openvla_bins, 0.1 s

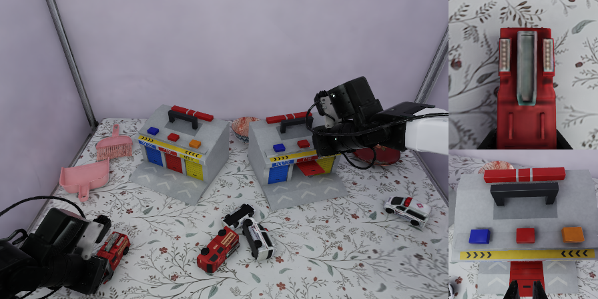R 234 -18 740, -16 8 98, 97 -16 17, 10. L -277 266 665, 17 38 91, 95 19 -26, 42. Camera 657, -1 -77 -64

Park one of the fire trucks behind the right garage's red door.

119 133 122 129 111 116 141 133 114 117 131 138 132 0
